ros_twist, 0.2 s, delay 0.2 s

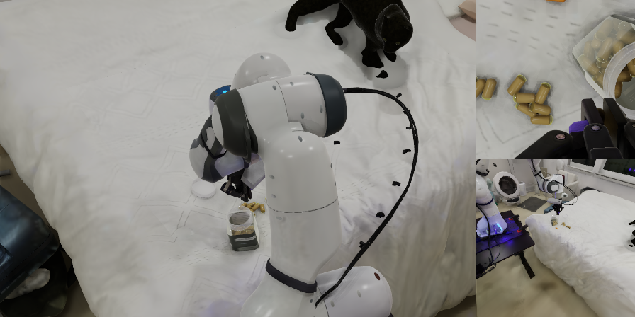R 562 -139 140, 1 -16 -99, -40 90 -15, 9. Camera -607 420 1454, 67 -31 -68, -42 -91 0

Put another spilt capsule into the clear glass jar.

twist: {linear: {x: -0.009, y: 0.023, z: -0.003}, angular: {x: -0.03, y: -0.01, z: -0.05}}
gripper: {position: 0.000}
